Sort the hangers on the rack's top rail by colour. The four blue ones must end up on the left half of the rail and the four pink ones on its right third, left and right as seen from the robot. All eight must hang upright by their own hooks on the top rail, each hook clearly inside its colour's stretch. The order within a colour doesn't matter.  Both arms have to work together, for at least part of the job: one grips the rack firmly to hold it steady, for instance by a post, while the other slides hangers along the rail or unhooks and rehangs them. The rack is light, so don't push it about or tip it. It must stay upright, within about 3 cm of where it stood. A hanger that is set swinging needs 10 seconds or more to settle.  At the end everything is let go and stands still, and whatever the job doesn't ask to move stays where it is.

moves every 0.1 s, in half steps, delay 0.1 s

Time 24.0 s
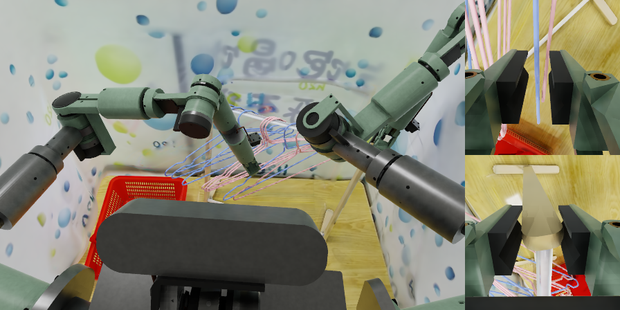C552 R586661381480597488466481408026e552623356 L515683385529594515547500412015e418626381

hold
hold
hold
hold
hold
hold
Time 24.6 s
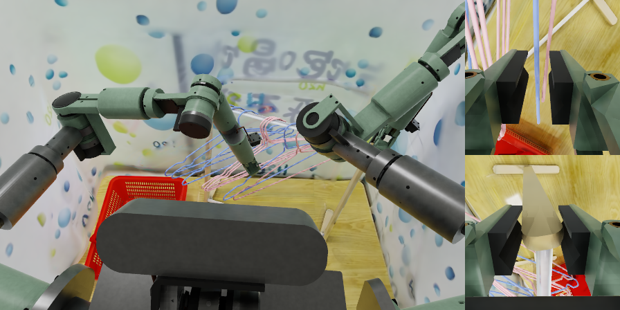C552 R586661381480597488466481408026e552623356 L515683385529594515547500412015e418626381

hold
hold
hold
hold
hold
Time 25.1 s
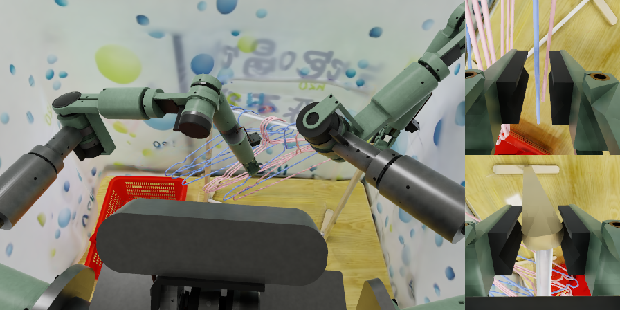C552 R586661381480597488466481408026e552623356 L515683385529594515547500412015e418626381

hold
hold
hold
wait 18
L506510506500498500500
L511520511500496500500
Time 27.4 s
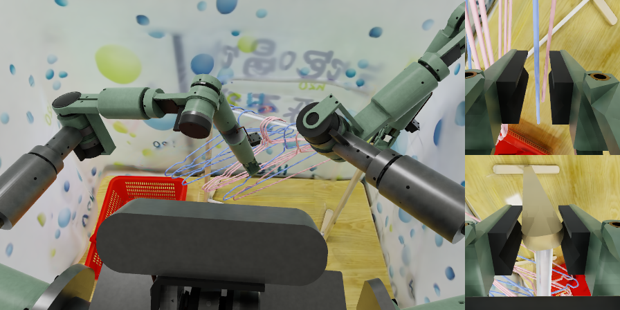C552 R586661381480597488466481408026e552623356 L515683386529594516548500412015e418627381

L509528509
L510530505
L508526503
L504518502
L506518502
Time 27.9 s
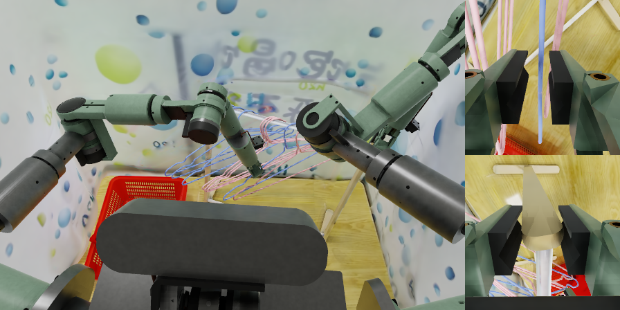C552 R586661381480597488466481408026e552623356 L518690387529594516549500413015e419630380

L508522501
L504514500
L502508500
L500504500500500500485
L500500500500500500485
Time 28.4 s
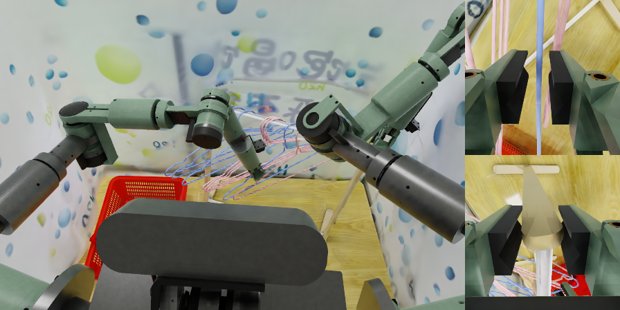C552 R586661381480597488466481408026e552623356 L519693388529594516549500413008e420632379

L500500500500500500493
hold
hold
hold
L492490503498504500497
L484480505498508500497
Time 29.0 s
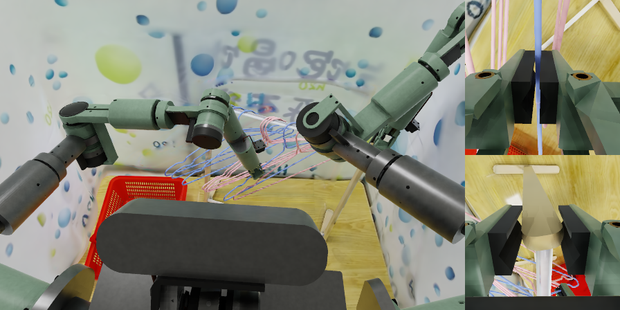C552 R586661381480597488466481408026e552623356 L519693387529594515547500412004e419630380

L468462506496512502497
L456450503494516506497
L445444490495508510497
L438442476495502514497
L434436472493500516497
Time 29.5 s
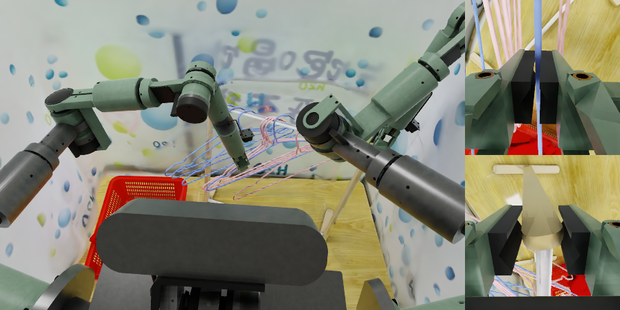C552 R586661381480597488466481408026e552623356 L506680386522597509540499408004e414622382

L430432471493500516497
L424424469493500518497
L420420467491500519497
L420416465491502517497
L420416465493500518497
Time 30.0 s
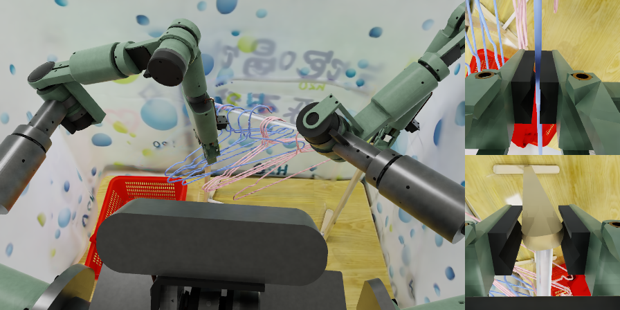C552 R586661381480597488466481408026e552623356 L485660377506600500540498408004e411607384

L420416465493500518497
L422416467493502516497
L417424481493500516497
L411430494493498518497
L417446514493496516497
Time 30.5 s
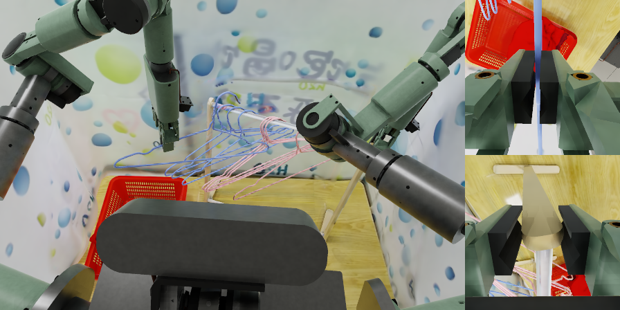C552 R586661381480597488466481408026e552623356 L462639370488599494541499409004e406593384

L424462529493494515497
L445476524495496508497
L467486514498498504497
L484494507
L496498502
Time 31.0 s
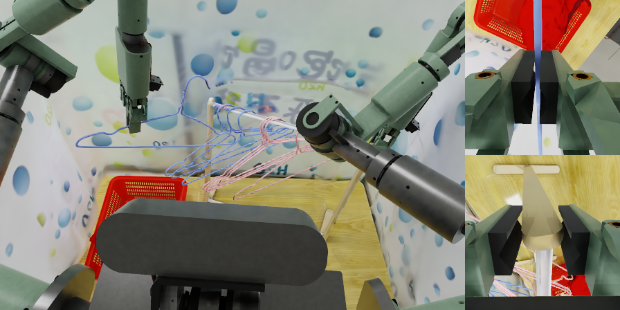C552 R586661381480597488466481408026e552623356 L449633375481598490544499410004e400589383

hold
hold
L508510503
L515520507502500496497
L531542514505500488497
L545562521507500485497
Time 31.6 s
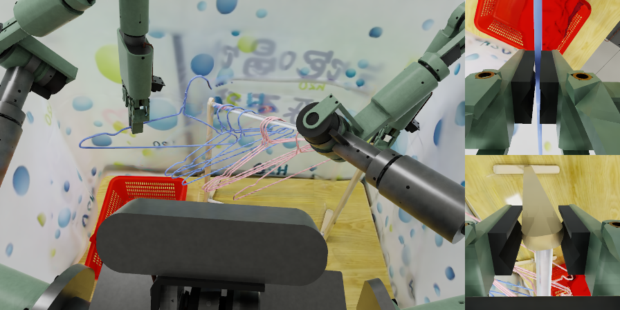C552 R586661381480597488466481408026e552623356 L454639377487599492544499410004e400595384

L556578528509500481497
L562590532511500477497
L564594530511500477497
L566594532511500477497
L566594532511500479497
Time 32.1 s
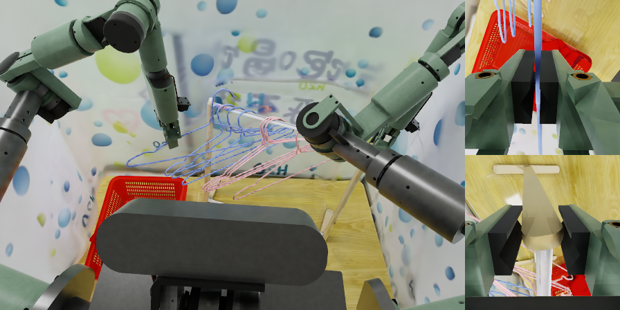C552 R586661381480597488466481408026e552623356 L470660385506600501543499410004e397610385

L564592532511500479497
L564582530509502479497
L564574528507500482497
L562566526507500484497
L560560528507500484497
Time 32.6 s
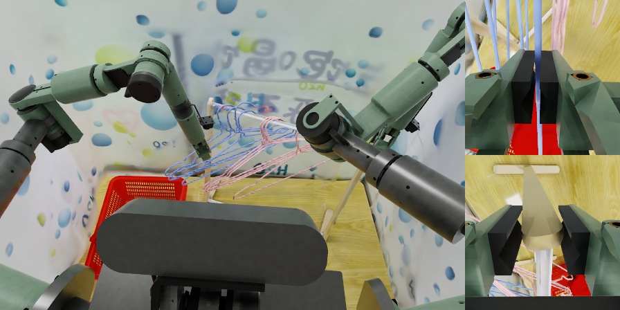C552 R586661381480597488466481408026e552623356 L488681393524597510542499409004e396627383

L544554521505500488497
L529548512504500494497
L516538507
L510528503
L510516501502500500497
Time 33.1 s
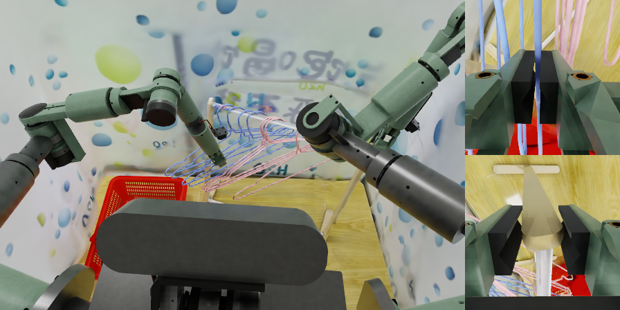C552 R586661381480597488466481408026e552623356 L496693397530595513542499409004e398635381

L512504499
L522500497504502502497
L532500494506504502497
L543500487506504502497
L549500485
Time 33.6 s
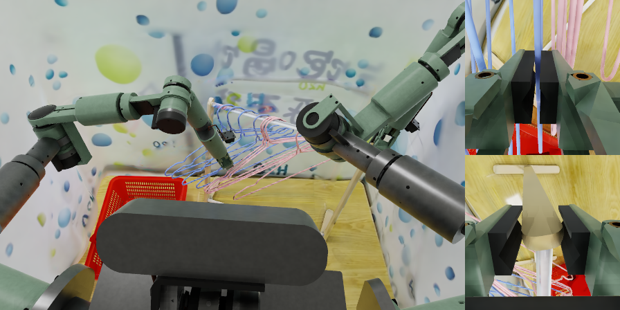C552 R586661381480597488466481408026e552623356 L502694396529594516541503409004e404636381

L551500483
L551500483502502502497
L551498483
L551498483504500500497
L553500480
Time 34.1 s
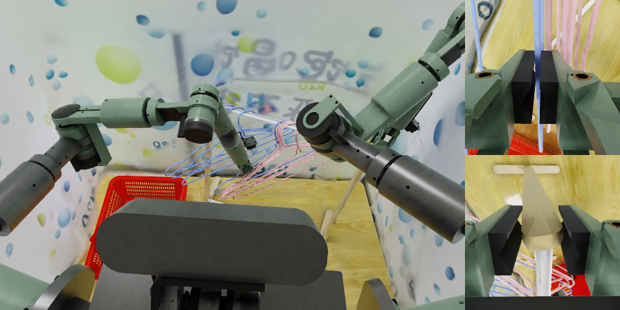C552 R586661381480597488466481408026e552623356 L515694391528594518541505409004e418634379

L551500481502502502497
L551498483
L553498482
L547500483
L543500483502502500497
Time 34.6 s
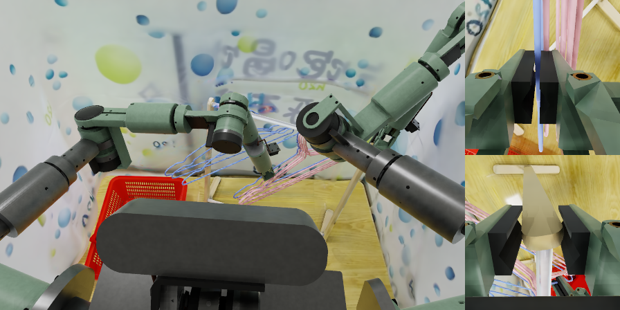C552 R586661381480597488466481408026e552623356 L530694386528594519540506409004e431631376

L535500486
L527500490e524478494
L524498492e520474497
L522498493
L518500493
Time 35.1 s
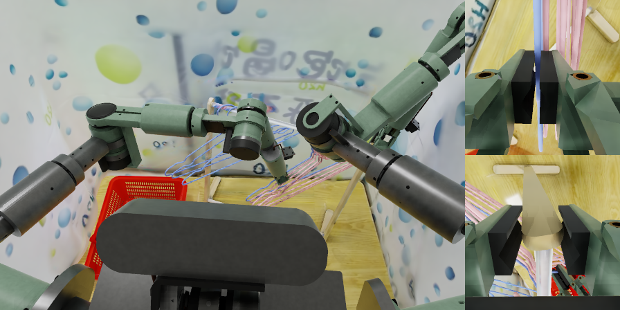C552 R586661381480597488466481408026e552623356 L537694384528594520539507408004e437627374

L514500493
L502500498e502482504
L494500502e493480509
L488498507
L488498505
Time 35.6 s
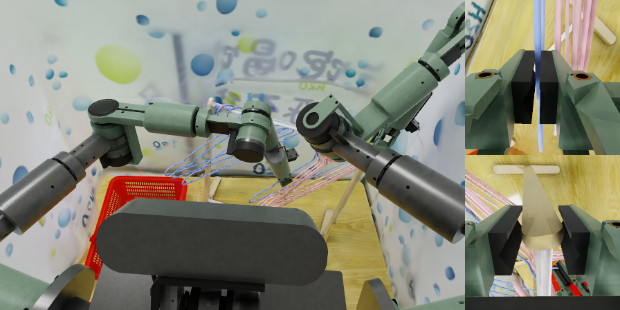C552 R586661381480597488466481408026e552623356 L537694384528594519539507408004e437625375

L477500510
L467500512
L443500522498498500497
L426500527496496498497e424500527
L416502532496496498497e412502526
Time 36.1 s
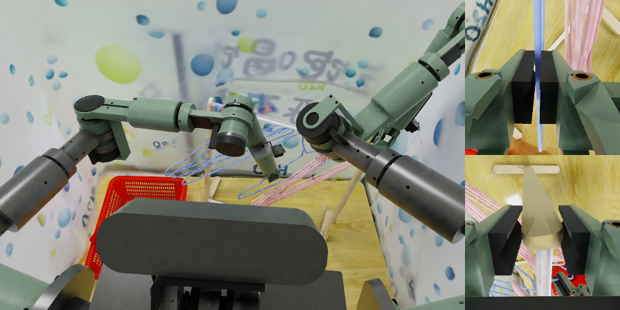C552 R586661381480597488466481408026e552623356 L525693388528594519540506408004e426626378

L414500532496496498497
L420502527
L426502527498498498497
L447500520
L467500512498498500497
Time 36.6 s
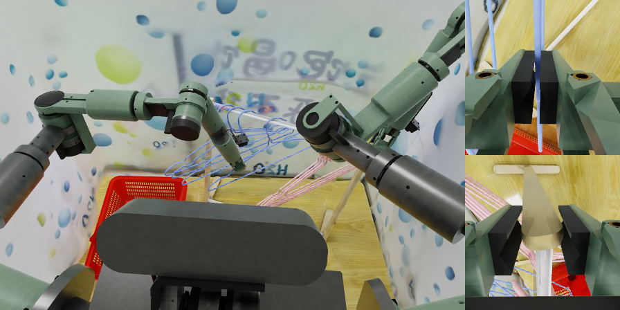C552 R586661381480597488466481408026e552623356 L505694395529594517542503409004e407627383

L486500503
L496500502
hold
hold
hold
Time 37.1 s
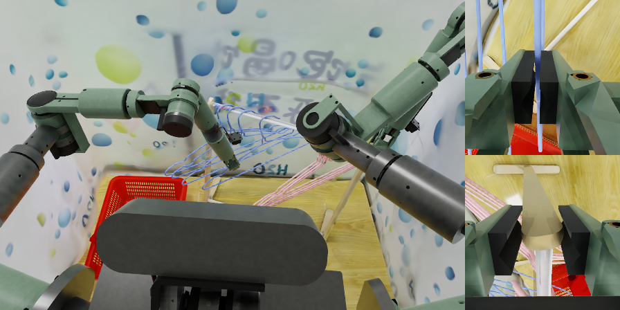C552 R586661381480597488466481408026e552623356 L504693395529594516542503409004e404628383

hold
hold
hold
hold
hold
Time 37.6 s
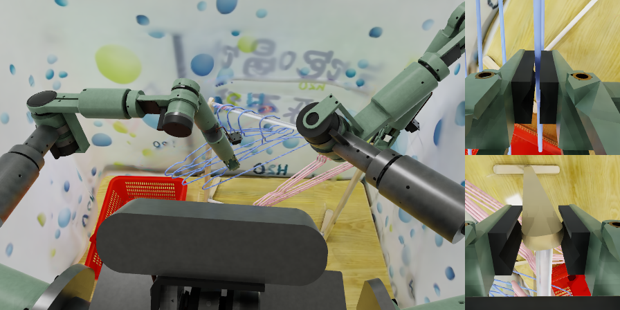C552 R586661381480597488466481408026e552623356 L504693395529594516542503409004e404628383

hold
hold
hold
hold
hold
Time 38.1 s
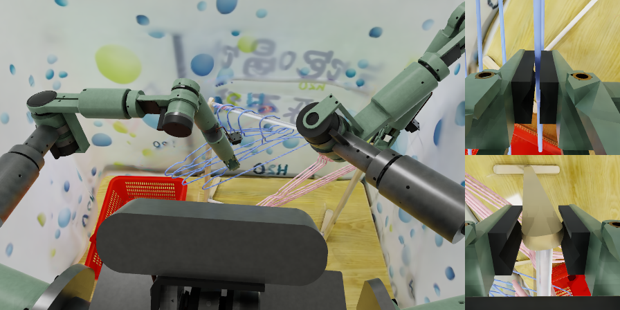C552 R586661381480597488466481408026e552623356 L504693395529594516542503409004e404628383

hold
hold
hold
hold
hold
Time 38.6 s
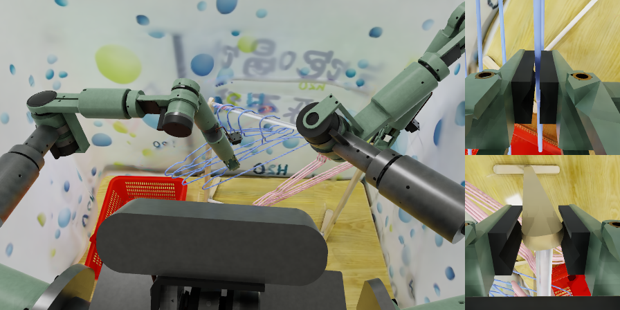C552 R586661381480597488466481408026e552623356 L504693395529594516542503409004e404628383

hold
hold
hold
hold
hold
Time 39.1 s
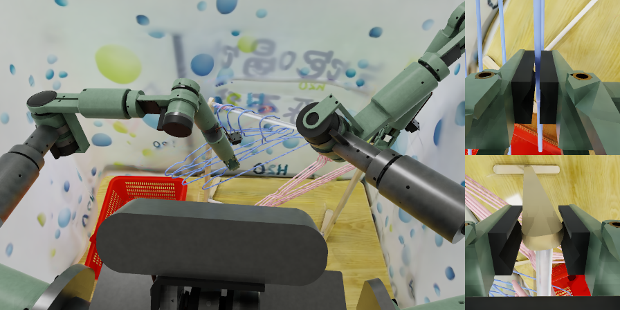C552 R586661381480597488466481408026e552623356 L504693395529594516542503409004e404628383

hold
hold
hold
hold
hold
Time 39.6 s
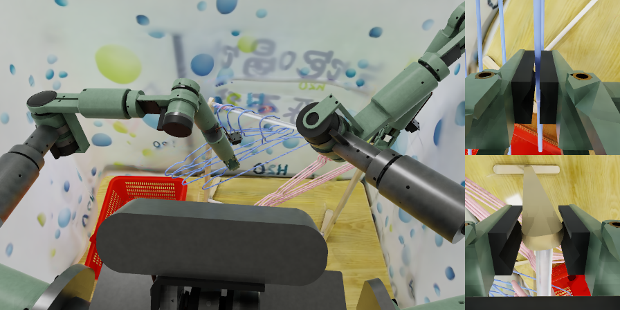C552 R586661381480597488466481408026e552623356 L504693395529594516542503409004e404628383

hold
hold
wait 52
L496500498500500502497
L494500498498500504497
L492500499498500506497
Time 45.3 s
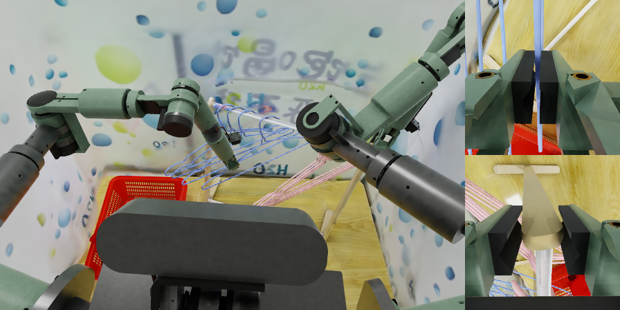C552 R586661381480597488466482408026e552623356 L503693395527595516542503409004e404627383

L492500499
R500500500500500500519 L496500498500500502527
R500500500500500500519 L498500500500500502527
R500500500500500500517 L500500500500500502522
R502500500502500500505 L500500500500500500505
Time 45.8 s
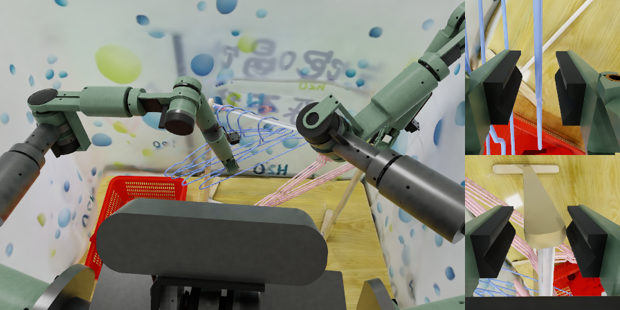C552 R586661381480597488466481408043e552623356 L502693395525595516542504409029e405626383

hold
hold
hold
R502488502 L498488498
R504478504 L494478496
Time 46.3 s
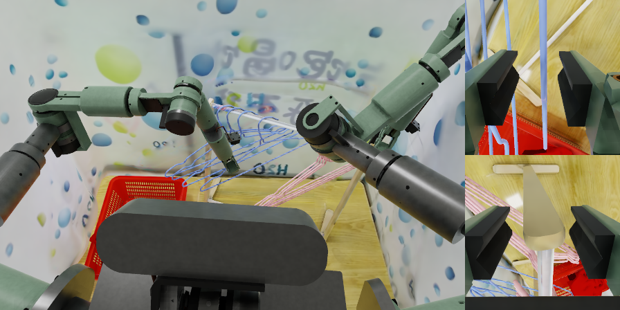C552 R586661381480597488466481408043e552621356 L502693394525596515542504409029e405625383

R508460505e492442503 L487454493
R513444507504500500500e488422501 L483432489
R513432509514500495500 L481426489
R515430511520500493500 L481426489
R511450507516500495500 L487446493
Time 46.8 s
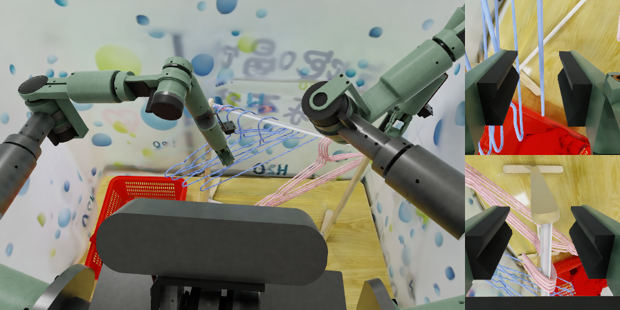C552 R589646383482598496466490407043e551609357 L497677392525596515542503409029e403618384

R506470504510500495500e479456483 L492466497
R502486502e481468485 L496486498
R498494502
R500500500
hold
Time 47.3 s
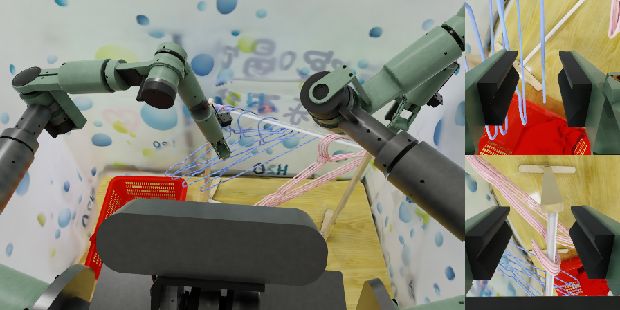C552 R590641384485599500465495406043e548602355 L496672391525596515542504409029e402614385

hold
hold
hold
hold
hold
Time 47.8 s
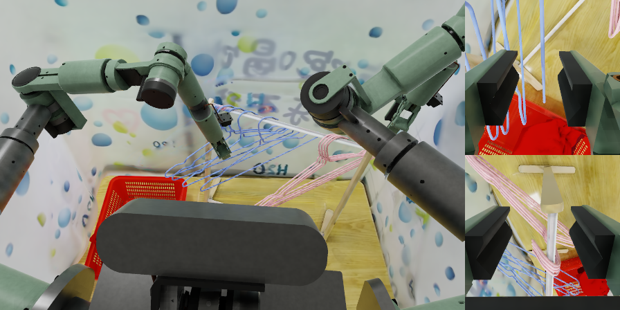C552 R590641384485599500465495406043e548602355 L496672391525596515542504409029e402614385

hold
hold
hold
hold
hold
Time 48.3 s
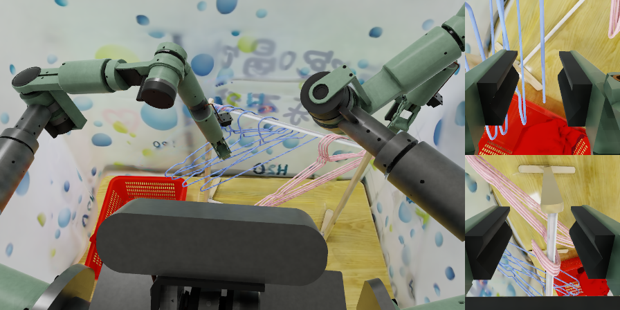C552 R590641384485599500465495406043e548602355 L496672391525596515542504409029e402614385

hold
hold
hold
hold
hold
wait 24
done
